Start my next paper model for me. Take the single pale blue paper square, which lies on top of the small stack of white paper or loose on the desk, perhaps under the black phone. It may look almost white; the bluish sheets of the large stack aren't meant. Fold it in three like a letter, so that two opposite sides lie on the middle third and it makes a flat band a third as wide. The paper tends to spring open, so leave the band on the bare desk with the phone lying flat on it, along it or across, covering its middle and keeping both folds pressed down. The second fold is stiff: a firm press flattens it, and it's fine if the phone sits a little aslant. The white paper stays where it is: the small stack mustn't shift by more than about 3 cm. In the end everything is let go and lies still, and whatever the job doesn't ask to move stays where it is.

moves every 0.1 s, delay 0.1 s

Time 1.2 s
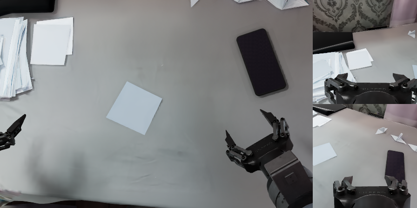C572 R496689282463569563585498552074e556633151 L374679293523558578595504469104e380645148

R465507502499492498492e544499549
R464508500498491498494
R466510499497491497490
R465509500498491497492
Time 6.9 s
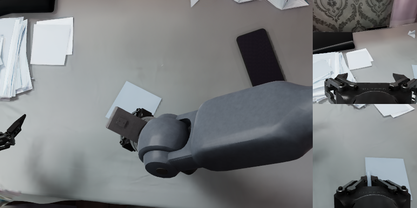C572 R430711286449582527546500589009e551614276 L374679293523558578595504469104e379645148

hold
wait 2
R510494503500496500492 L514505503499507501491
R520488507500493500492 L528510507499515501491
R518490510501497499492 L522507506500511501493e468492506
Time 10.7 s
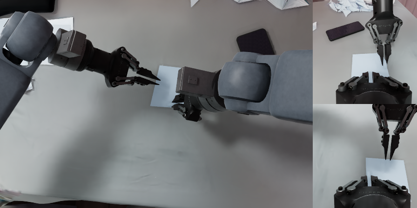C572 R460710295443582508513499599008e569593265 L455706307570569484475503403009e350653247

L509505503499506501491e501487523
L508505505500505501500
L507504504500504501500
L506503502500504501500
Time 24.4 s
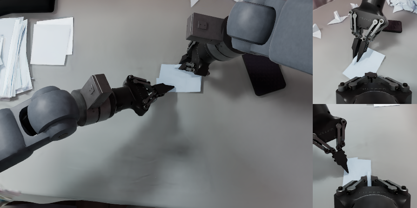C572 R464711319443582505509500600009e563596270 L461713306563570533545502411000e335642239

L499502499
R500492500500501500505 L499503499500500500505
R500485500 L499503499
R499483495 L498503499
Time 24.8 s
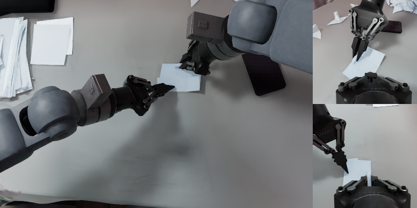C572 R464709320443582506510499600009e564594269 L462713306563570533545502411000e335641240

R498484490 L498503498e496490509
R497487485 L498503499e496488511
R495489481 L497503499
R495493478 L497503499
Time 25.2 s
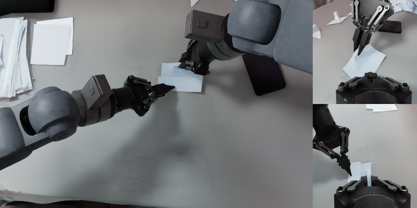C572 R465703317444582507510498599009e567592267 L462713306564570533545502410000e334639242

R494496476 L497503499
R494501477e507508493 L497503500e497491508
R495505477e506510493 L498503500e497490510
R495509480 L497503500
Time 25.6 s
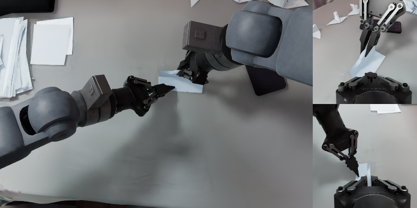C572 R464703311443582508511498599009e570592264 L462714306564570533545502410000e334638243

R495511482 L497503500
R495512485 L497503500
R496514485498498501500 L497502500
R496517483497498500500 L495498496500497501500e495490504
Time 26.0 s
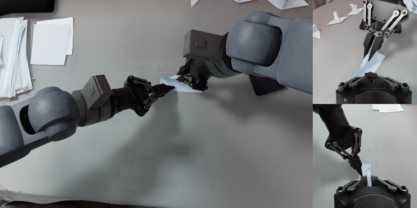C572 R463705310442581509510497599009e570594263 L462714306564570533544502410000e333637244

R497520482497499499500 L492493493500494501500e492488501
R500500500500500500500 L500500500500500500500
R500500500 L500500500500500500500
R500501498 L496498503
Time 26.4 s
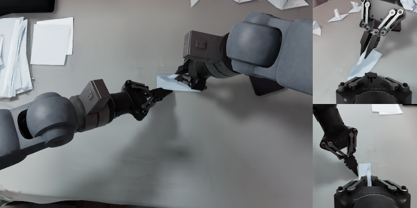C572 R463704312442581510511496599009e570594263 L460714304562571534547501412000e332635245

R499502495 L497498500
R499502494 L500498502
R499502493 L500498502
R498502493 L500498502
R498503491497499500500 L500498502
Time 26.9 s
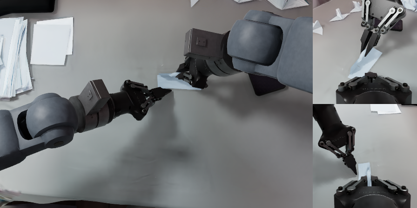C572 R463704312442581510511496599009e570594263 L460714304561571535548501412000e332635245

R498505490496499499500 L500498502
R499505490495499499500 L500498502
R499506490497499499500 L500498502
R499507490
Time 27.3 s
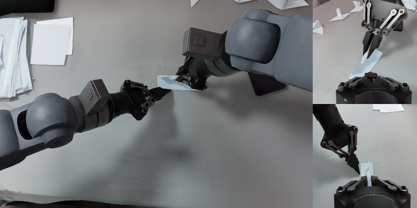C572 R463705310443582506510499599009e569594264 L459714304561571535548502413000e332634245

R499507489
R499509488
R499510487
R500500500500500500500
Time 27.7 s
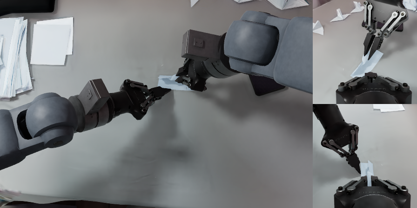C572 R462706310443582507510498599009e569594264 L459713304561571535548502413000e332634245

R500500500
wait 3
R500503497499499500500 L498497499
R500505496 L497493498500501499500
R500505496 L498494499
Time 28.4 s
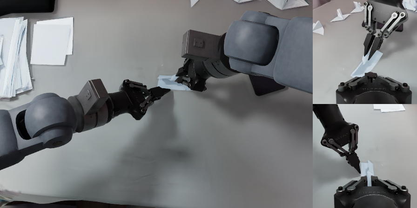C572 R462706310443582507510499600009e569595264 L459712304561571535548502412000e331633245

R500507495499498500500 L498494499500502500500
R500509494 L497493498500503499500e495487505
R500511493 L496492499500505500500e494483507
R501512492 L496494499500506500500
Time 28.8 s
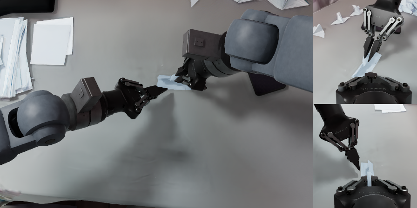C572 R462706310442581506509498600009e569595265 L457709304563570532544501410000e329630245

R501512492 L497496501500504500500
R502512492 L496498500500503501500
R502513493 L496497500500505501500
R502513493 L496496500500505500500
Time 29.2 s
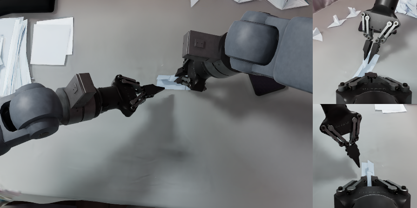C572 R462707310441581506508498600009e569595265 L457707303566570528538501408000e328626246

R500500500500500500500 L500500500500500500500
R500500500 L500500500500500500500
L501500497
hold
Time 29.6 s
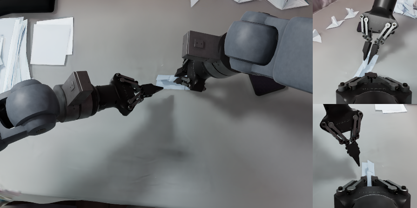C572 R461707310441581506508498600009e568595265 L456706304566570527537501407000e328625247

hold
hold
L498496506500508501500
L496491512499516501500
L495493523500517501500
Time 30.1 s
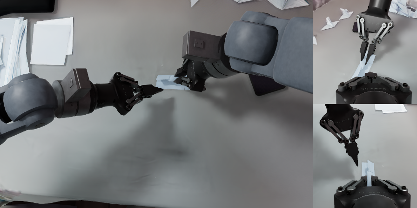C572 R461707310441581506508498600009e568595265 L456704304569570518525500403000e329624250

L497500523501517500500
L498507515501514500500
L497512510500510501500
R500504497499499499500 L499513500499505501500
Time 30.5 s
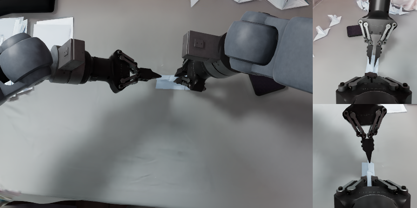C572 R461707310441581506508498600009e568595265 L455706310571570503503501400000e332622257

R500507496498498498500 L499511497
R500507496 L499508496
R501508494 L499509495
R501510493 L499511495
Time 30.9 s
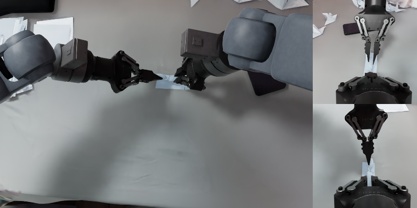C572 R461707310442581504507499600009e568595266 L455708309571570502502501400000e333623258

R500510493 L499510496
R500511493 L499509497
R501510493 L500509497
R501508494 L500507498
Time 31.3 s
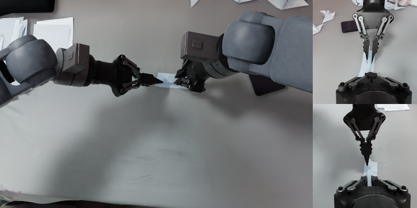C572 R461709309442582505507499600009e567596266 L455710308571570502502501400000e333623258

R501507494 L500507499
R501506495 L500507499
R501505495 L500506500
R501503495 L500506500
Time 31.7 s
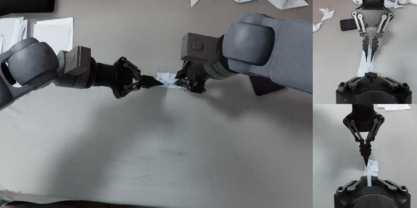C572 R461709309442582505507499600009e567596266 L455712307571570502502501400000e333624257

R501503495 L500504501
R501504495 L500503501
R501504495 L500502501
R501503495
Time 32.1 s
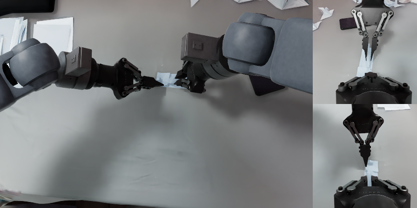C572 R461709309442582505507499600009e567596266 L455713307571571502502500400000e334624257

R501503495
R501504495
R501504495
R501503495
R501503495
R501504495
R501504495
R501503495
R501503495
R501504495
R501504495
R501503495 L500491500500503500500
R501503495 L499483500500506500500
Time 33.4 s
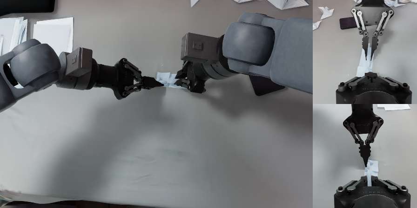C572 R461709309442582505507499600009e567596266 L455713307571571501501500400000e334624258

R501504495 L500487506501504500500
R501504495 L500495510
R501503495 L500499507
R501503495 L500502506
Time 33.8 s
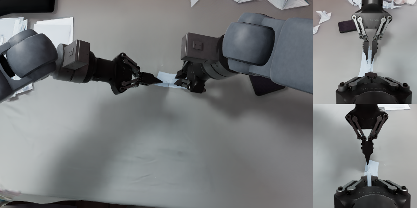C572 R461709309442582505507499600009e567596266 L455710308571571498497500400000e334623259

R501504495 L500504506
R500504494 L499505506
R500503494 L498506506
R500503494 L498506506
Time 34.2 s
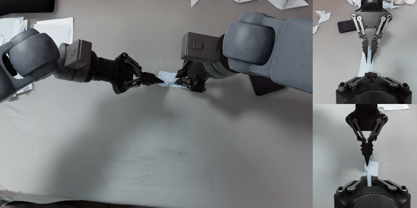C572 R462709309443582505507499600009e567596266 L455711308571570498496500400000e335624260

R500503493 L498506505
R500503493 L498505505
R500503493 L498503505
R500503493 L498501506
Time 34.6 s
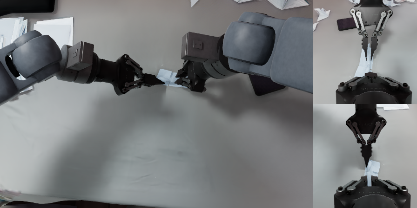C572 R462709310443582505507499600009e567596266 L455713308571570498496500400000e336625260

R500503493 L498500506
R500503493 L498500505
R500503493 L498500505
R500503493 L498500505
R500503493 L498500505
R500503493 L498500505
R500503493 L498500505
R500503493 L498500505
R499503493 L498500505
R499503493 L498500505
R500503493 L498500505
R500504495498505500500 L498492501500501500500
R500504497498510500500 L499484497500503500500
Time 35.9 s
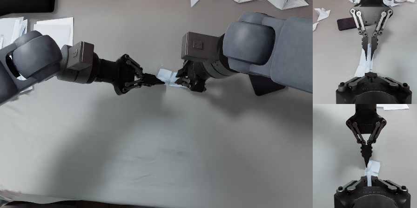C572 R462709310443582506510499599009e568596266 L455713308571570497496500400000e335624260

R500504495499506500500 L500478498501503500500
R501504494 L502479497
R501504495 L501482497
R501504495 L501487497
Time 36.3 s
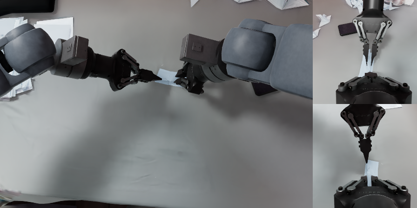C572 R461709310443582510516499599009e569597265 L455706309571571497494502400000e334622260

R501504495 L501492500
R501504495 L500495502
R501504495 L500496504
R501504495 L501497504
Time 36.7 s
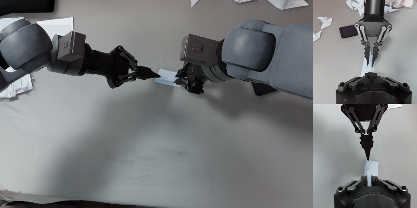C572 R461709310443582510516499599009e569597265 L455704310571571497494502400000e334621261

R501504495 L501498504
R501504495 L500498504
R501504495 L501497503
R501504495 L501497501
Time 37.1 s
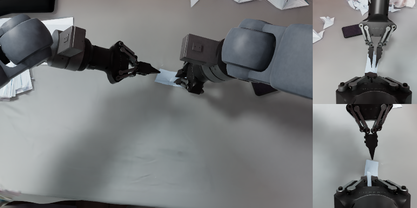C572 R461709310443582510516499599009e569597265 L455704313570571497494502400000e335621262

R501504495 L501497499e501504499
R501504495 L501498498e501504498
R501504495 L501500496
R501504495 L501500495
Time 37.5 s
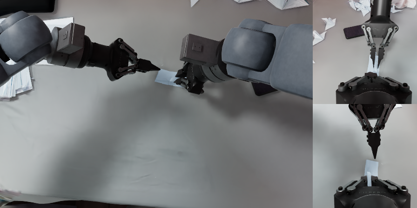C572 R461709310443582510516499599009e569597265 L455704314571571498494502400000e335622262

R501504495 L501499496
R501504495 L501499497
R501504495 L501499498
R501504495
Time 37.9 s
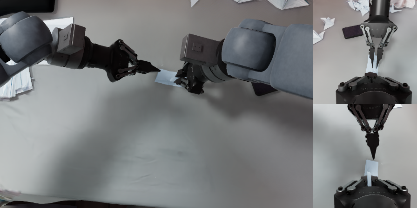C572 R461709310443582510516499599009e569597265 L455704313571571497494502400000e336622262

R501504495
R501504495
R501504495
R501504495
R501504495
R501504495
R501504495
R501504495
R501504495 L499509500500502500500
R501504495 L499515501500504500500
R501504495 L498517502499503500500
R501504495 L498513503500502500500
